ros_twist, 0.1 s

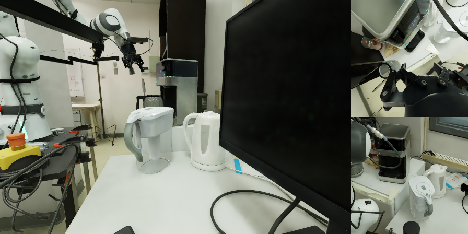R 488 150 298, 38 -9 -92, -68 -70 -21, 88. Camera 364 -817 221, 34 92 -19, 94 -34 0

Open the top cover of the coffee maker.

twist: {linear: {x: 0.058, y: -0.078, z: 0.022}, angular: {x: -0.63, y: -0.64, z: 0.45}}
gripper: {position: 0.088}
